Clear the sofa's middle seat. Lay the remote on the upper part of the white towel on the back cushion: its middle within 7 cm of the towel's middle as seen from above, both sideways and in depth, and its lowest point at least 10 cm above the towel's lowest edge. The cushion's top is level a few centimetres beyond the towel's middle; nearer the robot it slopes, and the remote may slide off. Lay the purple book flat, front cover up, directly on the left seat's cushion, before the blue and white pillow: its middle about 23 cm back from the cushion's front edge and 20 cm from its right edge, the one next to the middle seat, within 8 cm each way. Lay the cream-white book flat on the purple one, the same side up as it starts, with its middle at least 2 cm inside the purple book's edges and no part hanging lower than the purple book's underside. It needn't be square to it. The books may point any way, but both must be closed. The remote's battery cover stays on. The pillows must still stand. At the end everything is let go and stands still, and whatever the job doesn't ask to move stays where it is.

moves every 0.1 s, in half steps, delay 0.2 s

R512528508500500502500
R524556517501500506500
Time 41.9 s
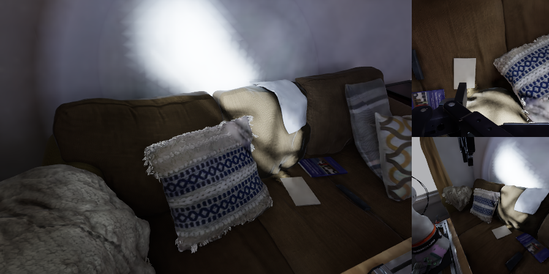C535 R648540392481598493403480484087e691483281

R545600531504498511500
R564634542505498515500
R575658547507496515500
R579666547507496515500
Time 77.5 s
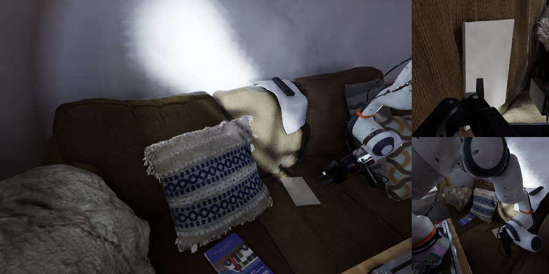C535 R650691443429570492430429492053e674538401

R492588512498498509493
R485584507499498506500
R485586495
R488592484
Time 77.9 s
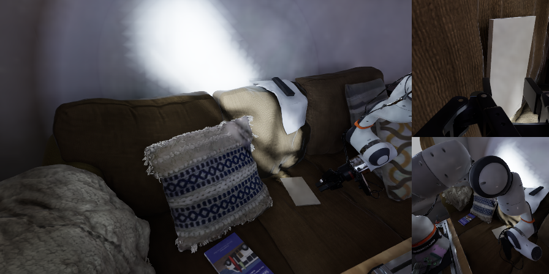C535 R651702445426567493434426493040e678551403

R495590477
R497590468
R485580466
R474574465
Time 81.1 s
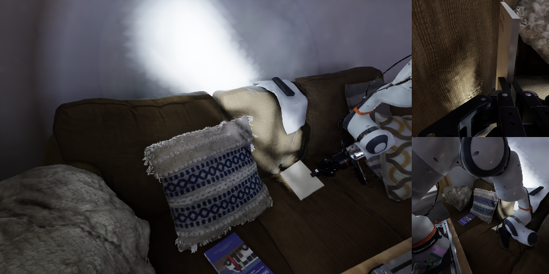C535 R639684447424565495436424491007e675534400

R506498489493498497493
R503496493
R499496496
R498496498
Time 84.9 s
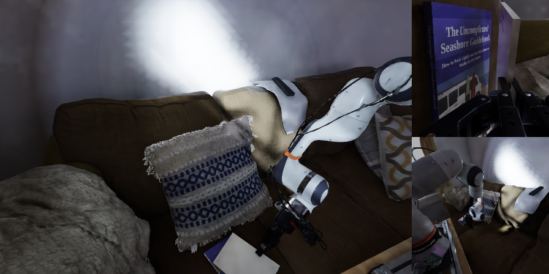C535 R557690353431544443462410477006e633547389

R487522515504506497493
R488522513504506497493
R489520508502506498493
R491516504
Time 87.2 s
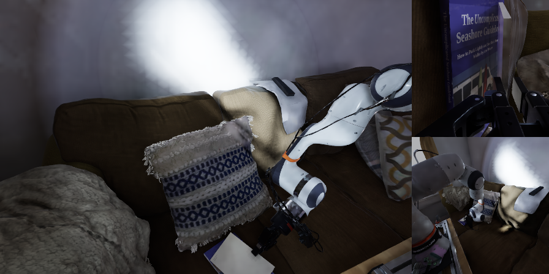C535 R555695356430546446460411477017e633552390

R526548517
R536528525499498504505
R543506532497496505500
R546462533497496507520
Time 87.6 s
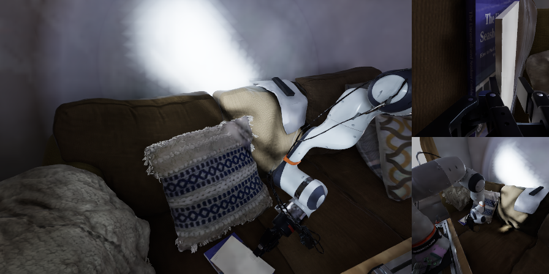C535 R559701358430548447458412476026e634555390

R548424535495496507517
R549392530495494505533
R555368527496492503524
R557362521496492501531
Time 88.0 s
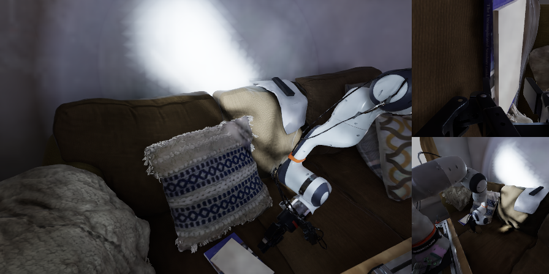C535 R564699364428547449459412477045e638553392

R559362516496492501521
R552380505494492499519
R545400501492492500510
R533430491492494500507
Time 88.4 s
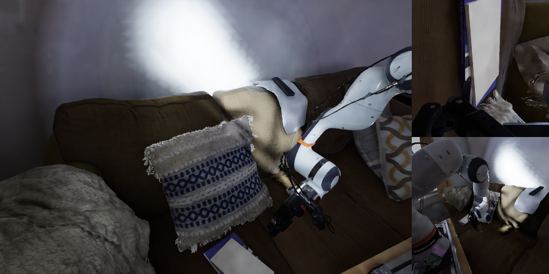C535 R570684371428547449460412475078e643540394

R524452487492494500500
R517468482492494500500
R511476483492494500500
R510478488492494500500
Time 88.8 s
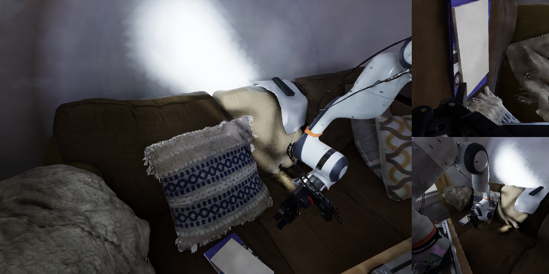C535 R573677372428547449460412475087e645531393

R508478490492494502500
R507480492494496501500
R503486495
R501492496
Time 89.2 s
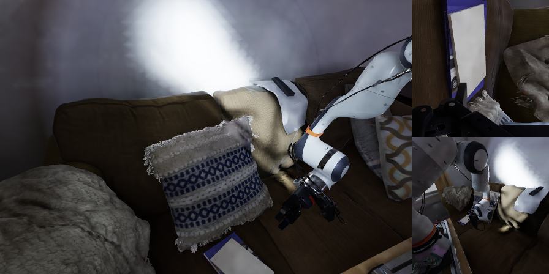C535 R574675371429546447460411477087e646530393

R499498496
hold
hold
hold
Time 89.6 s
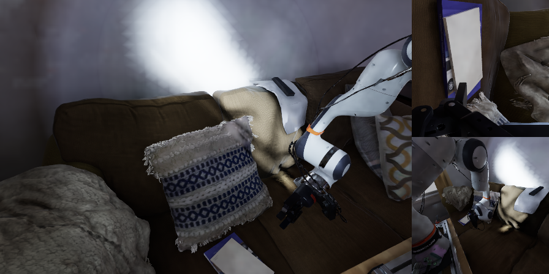C535 R575673370429545446461411477087e645528392

R501504504
R501504504
hold
hold
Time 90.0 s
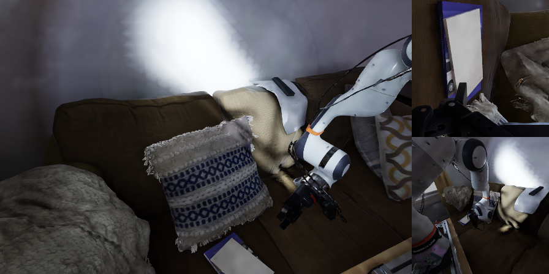C535 R575673370430545445460411477087e645528392

hold
hold
hold
hold
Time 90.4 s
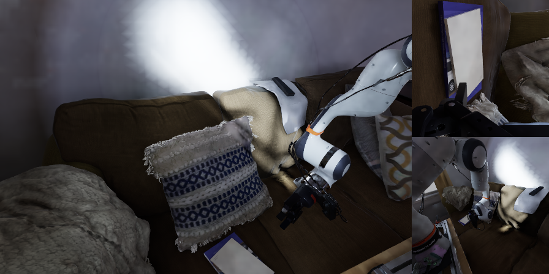C535 R575674370430545445460411477087e645528392

hold
hold
hold
hold
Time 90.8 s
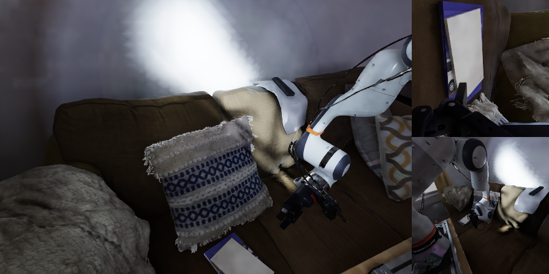C535 R575674370430545445460411477087e645528392

hold
hold
hold
hold
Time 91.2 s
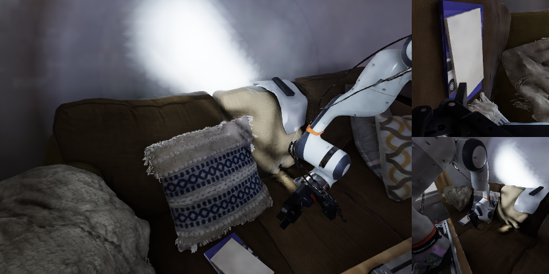C535 R575674370430545446460411477087e645528392

done
